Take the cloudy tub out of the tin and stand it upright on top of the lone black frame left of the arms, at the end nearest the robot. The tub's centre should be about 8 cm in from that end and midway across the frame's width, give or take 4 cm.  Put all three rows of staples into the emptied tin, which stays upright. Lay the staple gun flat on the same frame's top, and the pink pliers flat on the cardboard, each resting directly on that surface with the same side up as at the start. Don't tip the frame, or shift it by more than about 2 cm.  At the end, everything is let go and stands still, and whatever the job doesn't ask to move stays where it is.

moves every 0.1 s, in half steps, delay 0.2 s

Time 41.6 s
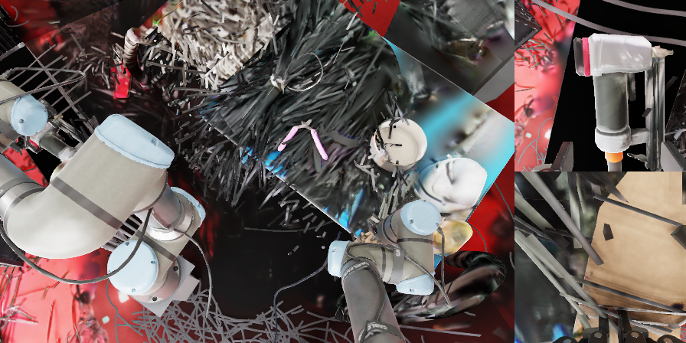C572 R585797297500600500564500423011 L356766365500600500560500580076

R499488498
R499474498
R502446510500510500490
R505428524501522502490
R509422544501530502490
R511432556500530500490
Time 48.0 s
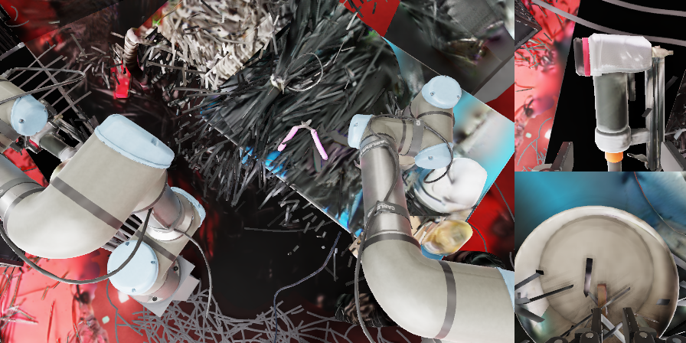C572 R599781361499600500495500400025 L356766365500600500560500580076

hold
hold
hold
hold
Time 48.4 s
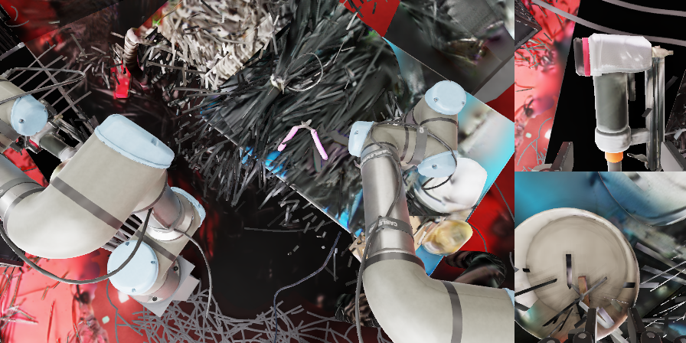C572 R597776356499600500489500401030 L356766365500600500560500580076

R497500493
R488502470500502500500
R477502436500506500500
R466502404502508499500
R459506376502510499500
R455514354500510500500
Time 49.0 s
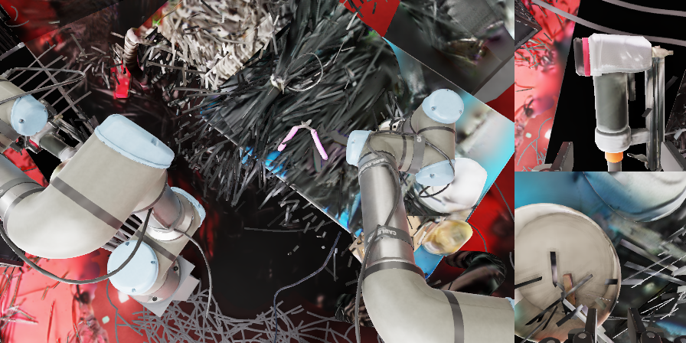C572 R595777349499600500487499401030 L356766365500600500560500580076

R456520339500512500500
R456528330500512500500
R461532331502512499500
R465534342499510498500
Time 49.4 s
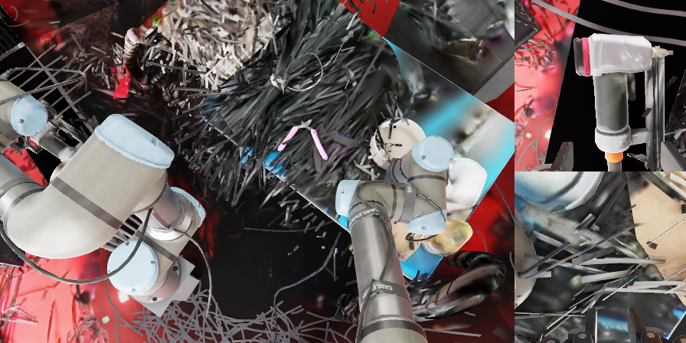C572 R587780322499600500481499402030 L356766365500600500560500580076

R473534360499508498500
R480530394500506500500
R489520433
R495508470
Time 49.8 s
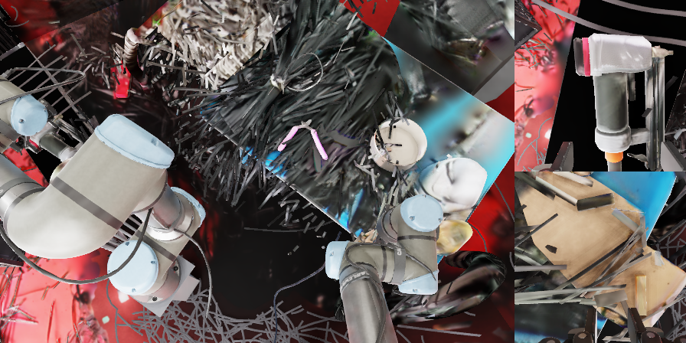C572 R581786295500600499475499403030 L356766365500600500560500580076

R499500492
hold
hold
hold
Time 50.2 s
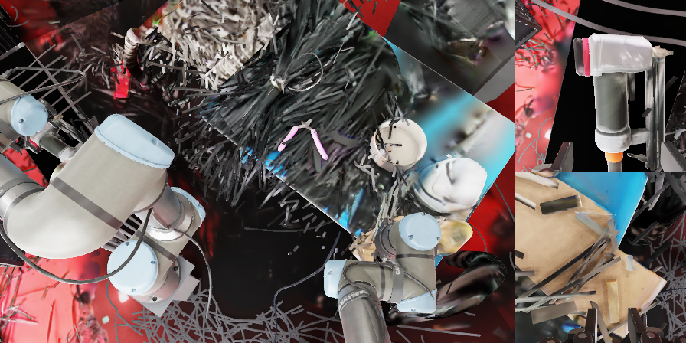C572 R580788289500600500474500403030 L356766365500600500560500580076

R501512497500496500500
R500524496500492500500
R500534496500488500500
R500530496500490500500
R501530497
R500530500
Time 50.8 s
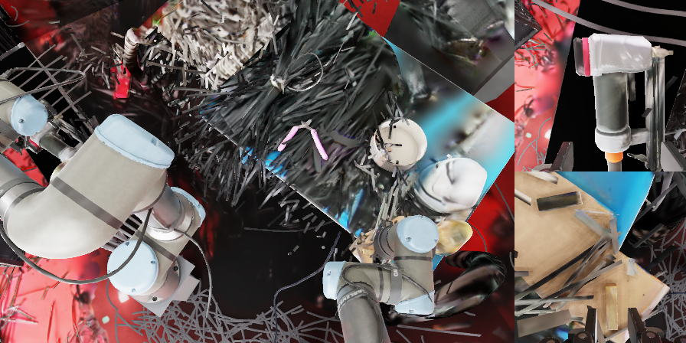C572 R580791288500600500479500402030 L356766365500600500560500580076

R500526500
R500518500
R500512500
R500508500500500500470
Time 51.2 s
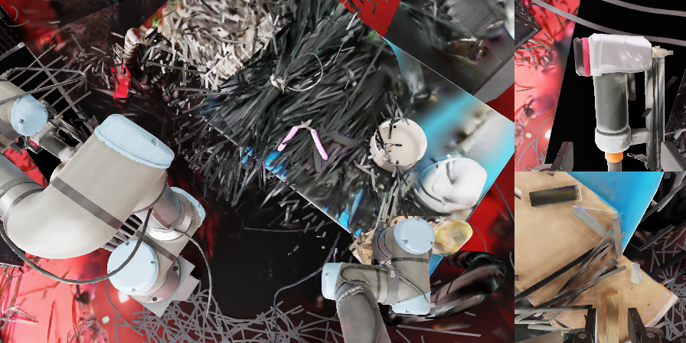C572 R580796288500600500480500402030 L356766365500600500560500580076

R500504500500500500470
R500502500500500500471
R500502500500500500487
R500502500500500500490
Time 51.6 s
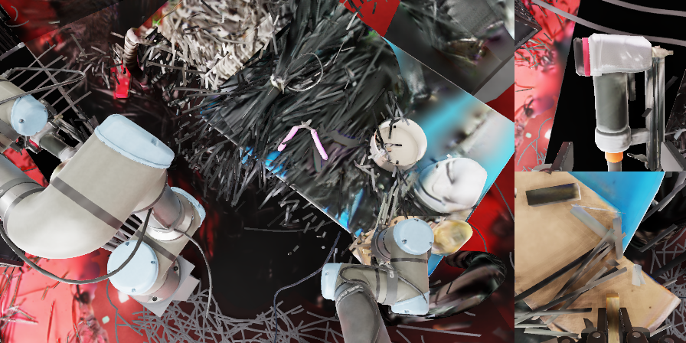C572 R580797288500600500480500402011 L356766365500600500560500580076

R500500500500500500490
R500500500500500500490
hold
hold
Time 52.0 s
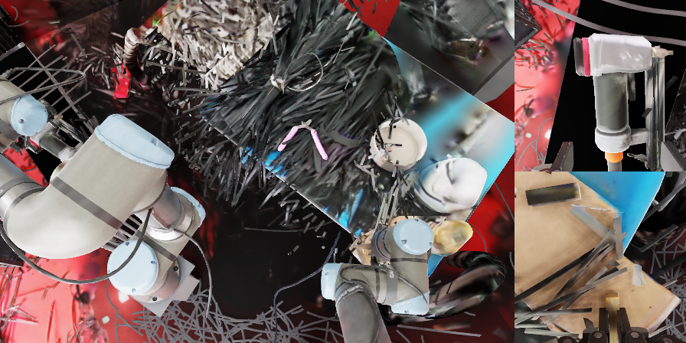C572 R580797288500600500480500402010 L356766365500600500560500580076

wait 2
R500486500
R500472500
R504444509500512500490
R508428520500524500490
R516422541500534500490
R523432553502534499490
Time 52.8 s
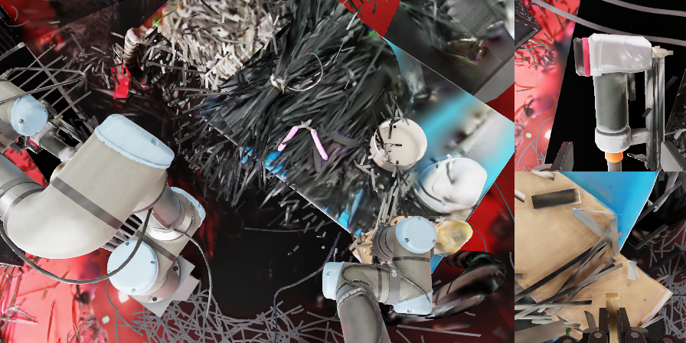C572 R580792288500600500477499403010 L356766365500600500560500580076

R528442564502534499490
R528446566500532500490
R520466544500520500490
R510484520500508500490
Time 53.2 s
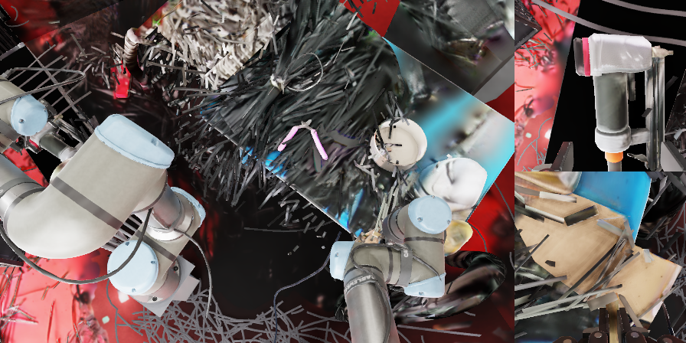C572 R584780298500600500456500410010 L356766365500600500560500580076

R502500499
hold
hold
R504496511500502500490
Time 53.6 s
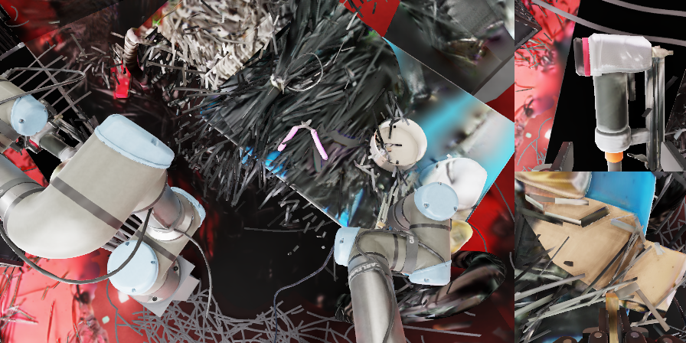C572 R586777302500600500451500413010 L356766365500600500560500580076

R511492539500508500490
R523486579500518500490
R538486616499526498490
R550488644499532498490
R558496658500534500490
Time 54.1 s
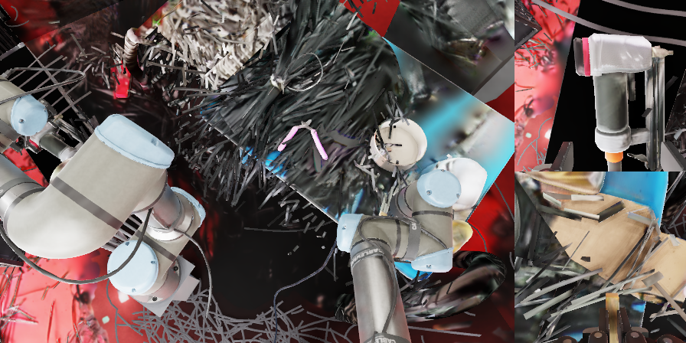C572 R588775311500600500445500416010 L356766365500600500560500580076

R564504662500536500490
R568514656500536500490
R566522639500534500490
R560526618500530500490
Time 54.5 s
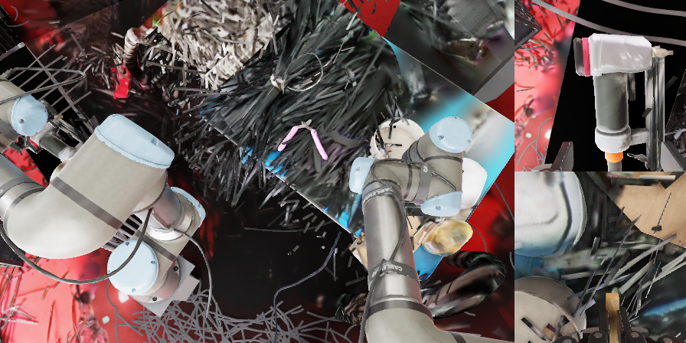C572 R599774339500600500429500430010 L356766365500600500560500580076

R548524589500524500490
R530518555498516501490
R515510522498506501490
R504504505
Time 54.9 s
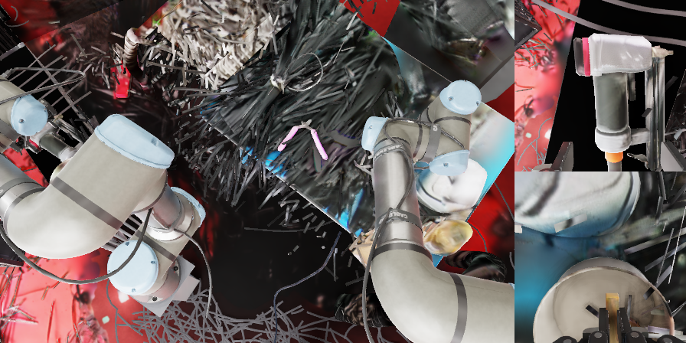C572 R609778359500600500418500443010 L356766365500600500560500580076

hold
hold
hold
R500512500
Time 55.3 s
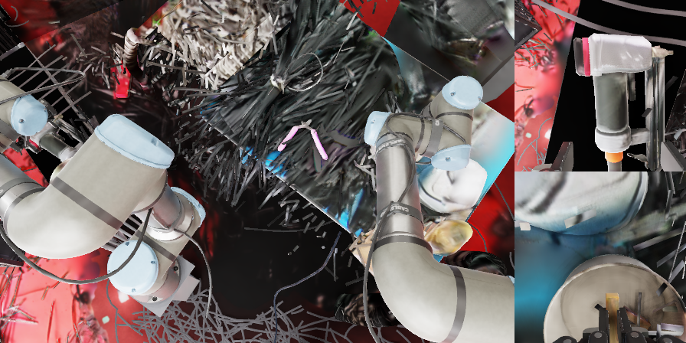C572 R610779361500600499417500445010 L356766365500600500560500580076

R500524500
R500534500
R499536498
R499536498
R499528498
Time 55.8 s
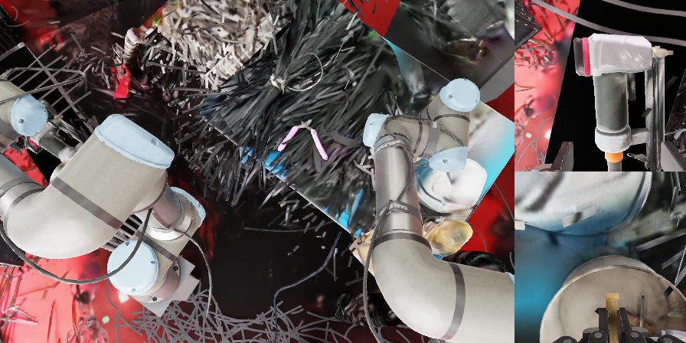C572 R610783361500600500417500445010 L356766365500600500560500580076

R499528498
R499528496
R499536496
R499536498
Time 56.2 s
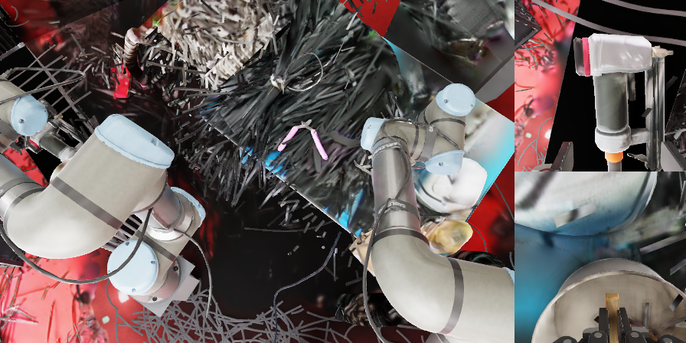C572 R610788361500600500417500445010 L356766365500600500560500580076

R499536498
R499526498
R499520498
R499514498
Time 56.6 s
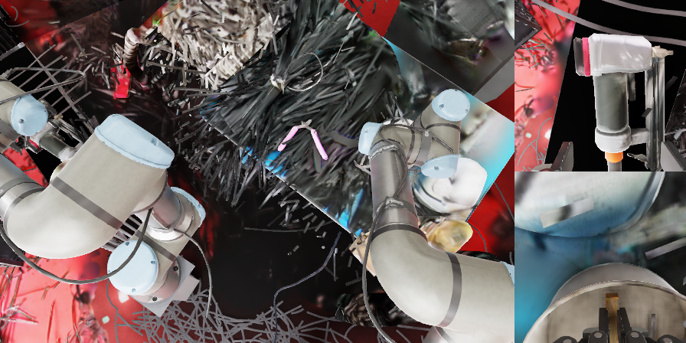C572 R610794361500600500417500445010 L356766365500600500560500580076

R499512498
R499510498
R499508498500500500514
R499504498500500500511
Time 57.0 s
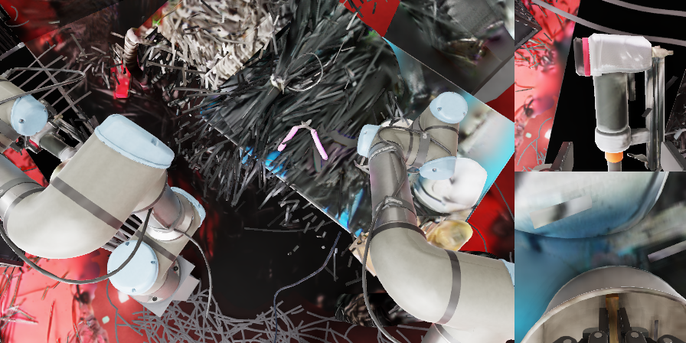C572 R610796360500600500417500445010 L356766365500600500560500580076

R499502498500500500511
hold
hold
hold
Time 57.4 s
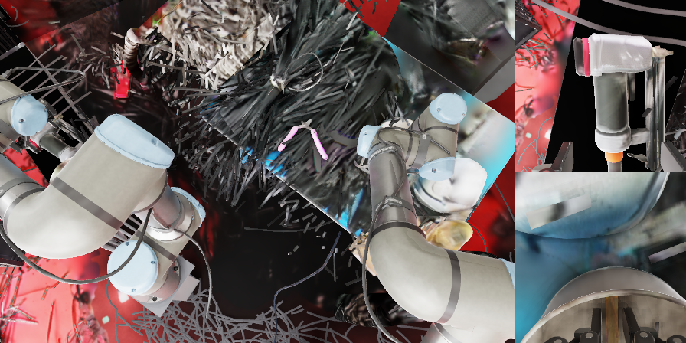C572 R610797360500600500417500445021 L356766365500600500560500580076

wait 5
R500486500
R500472500
R500432496
R500402496
R499392466502516499505
R501408437502532499505
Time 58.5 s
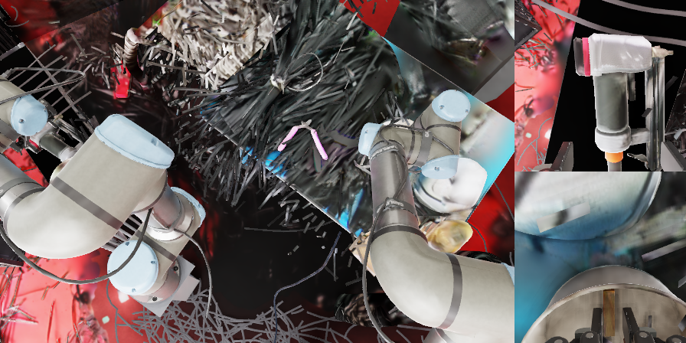C572 R610790360500600499417499445021 L356766365500600500560500580076

R501448444500530500500
R501478476500512500500
hold
hold
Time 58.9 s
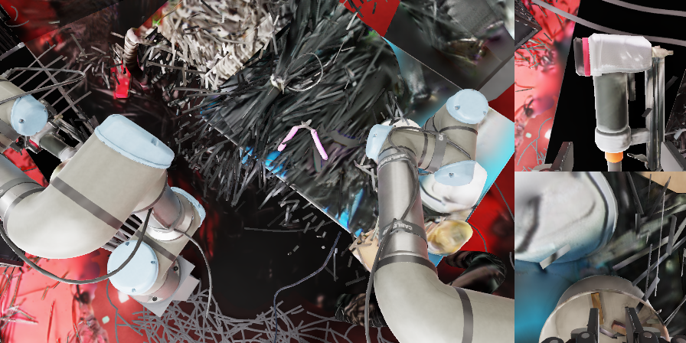C572 R610776351500600500410500457026 L356766365500600500560500580076

hold
hold
R502502488500504500500
R505506457500514500500
R508514411500526500500
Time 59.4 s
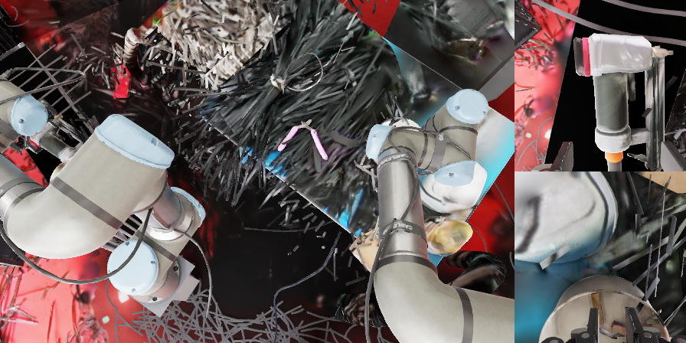C572 R610776351500600500410500457026 L356766365500600500560500580076

R509520365500538500500
R507528334500546500500
R501534317500550500500
R496538317500550500500
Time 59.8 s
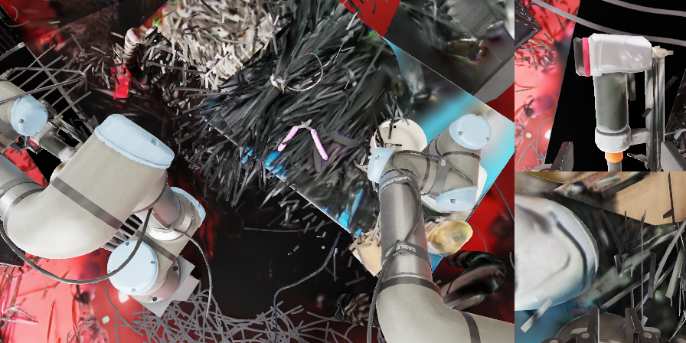C572 R610779334500600500404500473026 L356766365500600500560500580076

R490536330500544500500
R488530361500536500500
R490520409502522499500
R497508460502512499500
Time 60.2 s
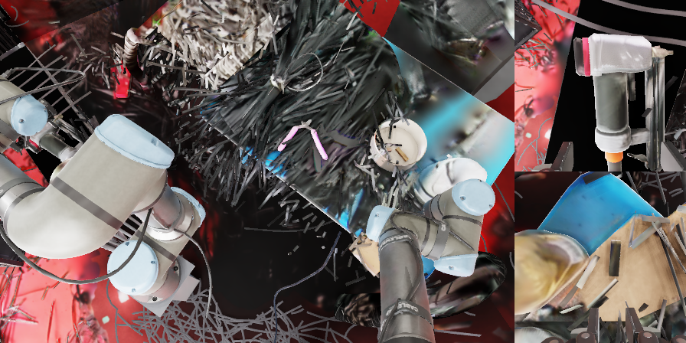C572 R609786302499600500400499502026 L356766365500600500560500580076

R501502491
hold
hold
hold
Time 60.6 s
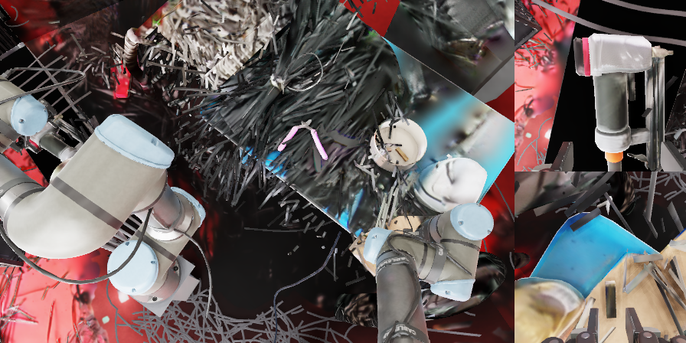C572 R608788294500600500400500510026 L356766365500600500560500580076

R499510498499498498500
R499522496499496498500
R498534494500494500500
R498532494498494501500
R499532496
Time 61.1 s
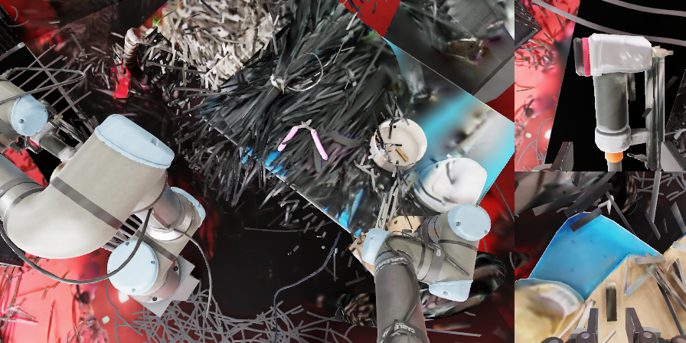C572 R608790294500600500400500508026 L356766365500600500560500580076

R499532498
R499526498
R499518498
R499512498
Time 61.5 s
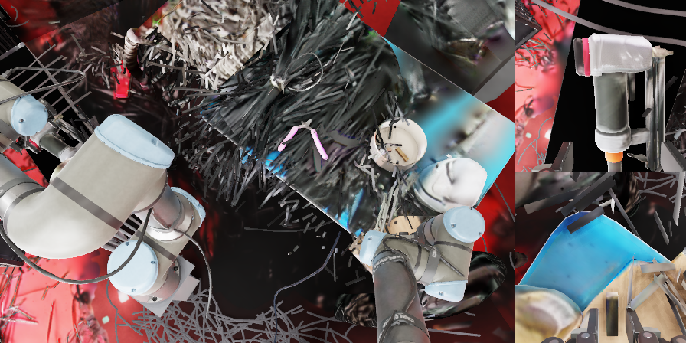C572 R608795293500600500400500506026 L356766365500600500560500580076

R500510500500500500473
R499506498500500500473
R499502498500500500475
R499502498500500500490
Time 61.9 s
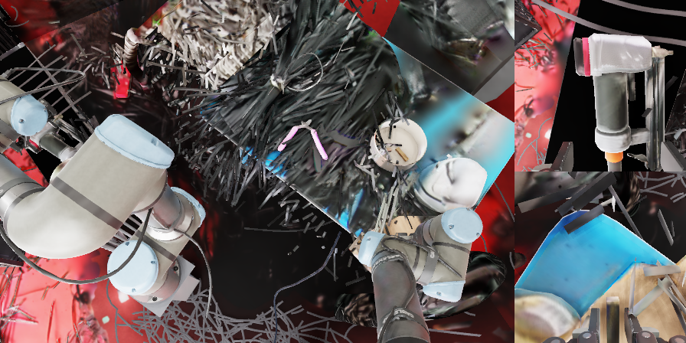C572 R608797293500600500400500506017 L356766365500600500560500580076

R499500498500500500490
R499500498500500500490
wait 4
R500486500
R500472500
R501444513500492500490
R499428524502486499490
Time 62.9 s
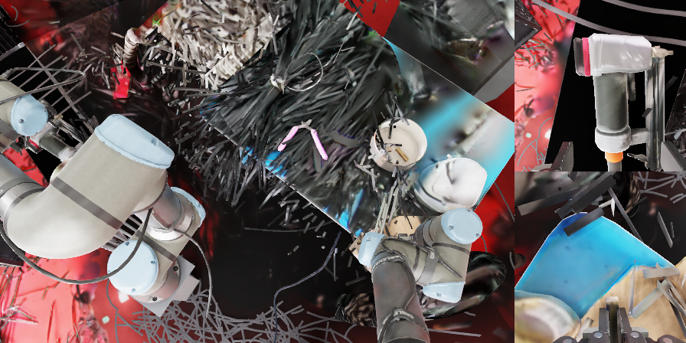C572 R608796293500600499400500506010 L356766365500600500560500580076

R499422546502480499490
R495432558503482501490
R496440571501482502490
R493446574500482500490
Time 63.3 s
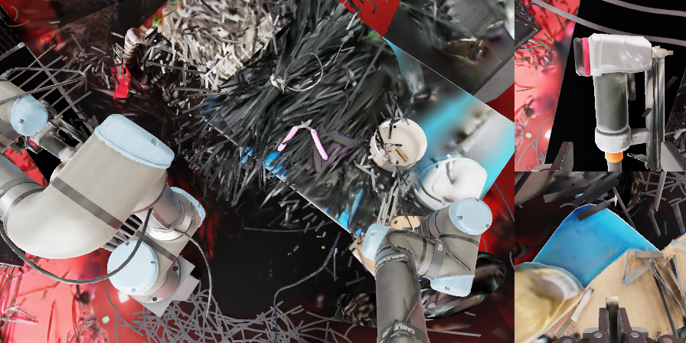C572 R608785297500600500400500498010 L356766365500600500560500580076

R497468551500488500490
R498486522
hold
hold
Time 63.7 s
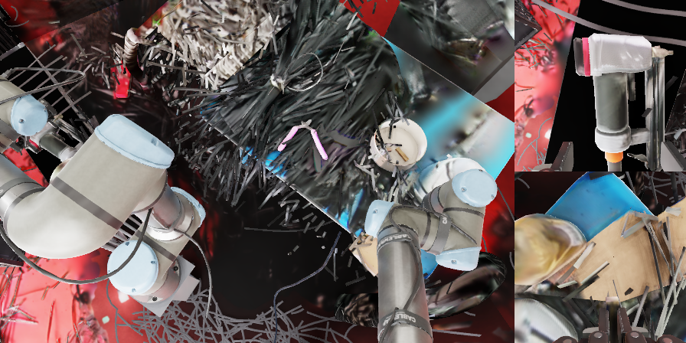C572 R607777308500600500401500489010 L356766365500600500560500580076

hold
R503498514
R504494543500496500490
R505490588500490500490
R501490629500484500490
R499494660500482500490
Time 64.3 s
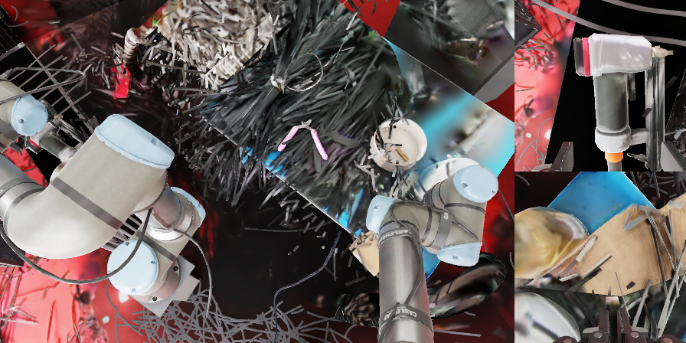C572 R607776312500600500401500488010 L356766365500600500560500580076

R493500677500482500490
R487506684500480500490
R479512676500480500490
R475518660500480500490
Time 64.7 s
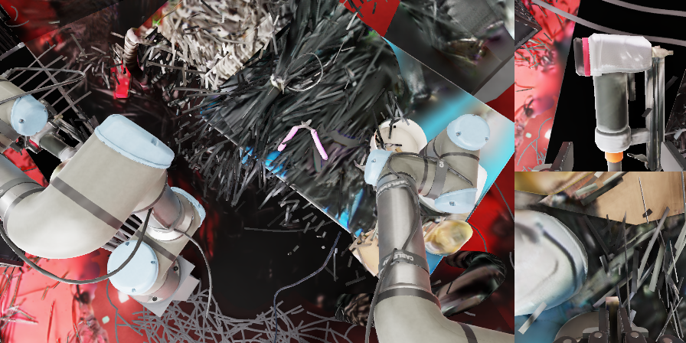C572 R607775341500600500403500477010 L356766365500600500560500580076

R474522635500484500490
R479522605500486500490
R485516566500492500490
R492508529
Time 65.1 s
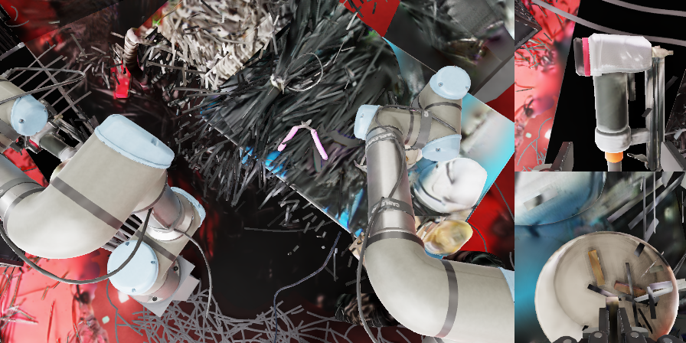C572 R603777368500600500406500466010 L356766365500600500560500580076

R497504508
hold
hold
hold
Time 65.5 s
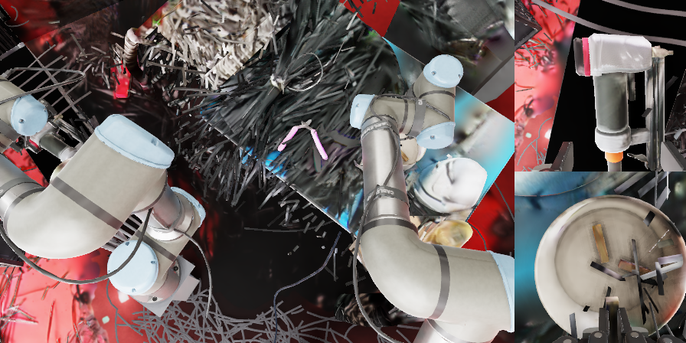C572 R602779374500600500407500464010 L356766365500600500560500580076

R498512501
R498524501
R498534501
R499536498
R499536498
R499528498
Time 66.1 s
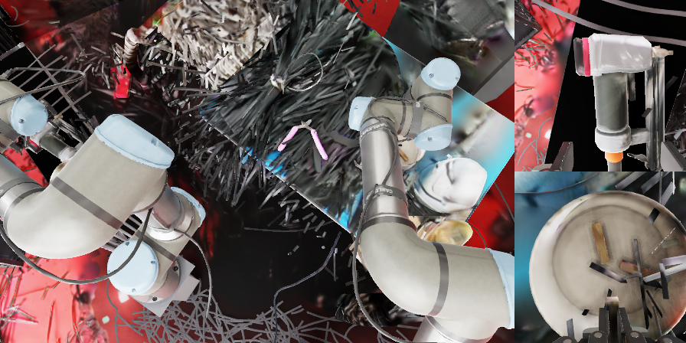C572 R602783374500600500407500464010 L356766365500600500560500580076

R500528500
R500530500
R499536498
R499536498
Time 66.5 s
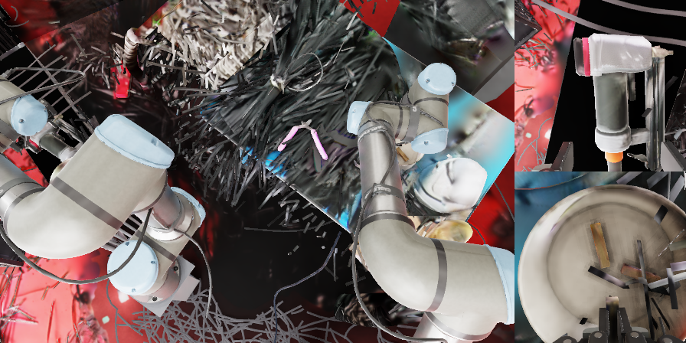C572 R602788374500600500407500464010 L356766365500600500560500580076

R499536498
R500528500
R499520498
R499514498
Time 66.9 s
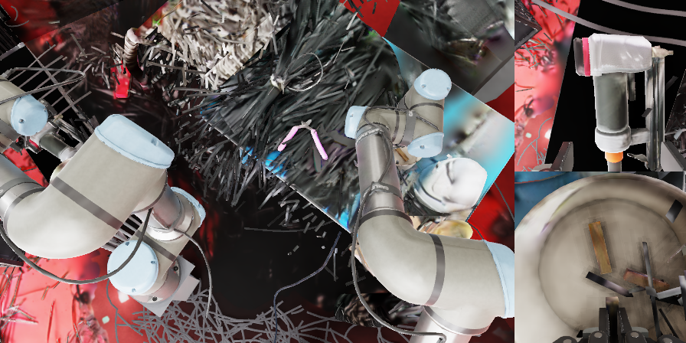C572 R602794374500600500407500464010 L356766365500600500560500580076

R499514498
R500512500
R500508500500500500514
R500504500500500500511
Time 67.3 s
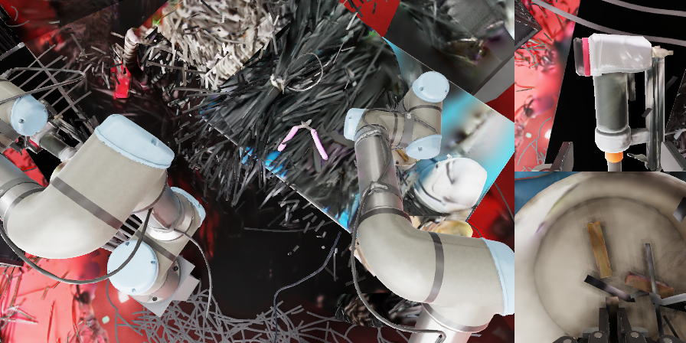C572 R602796374500600500407500464010 L356766365500600500560500580076

R499502498500500500511
hold
hold
hold
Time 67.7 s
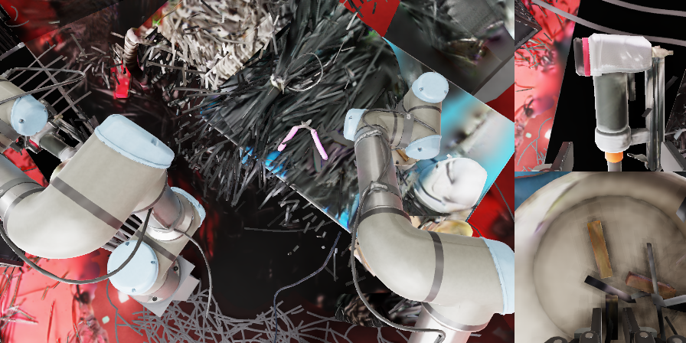C572 R602797374500600500407500464021 L356766365500600500560500580076

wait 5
R501486502
R501472502
R496432501
R492402501
R463392500500504500505
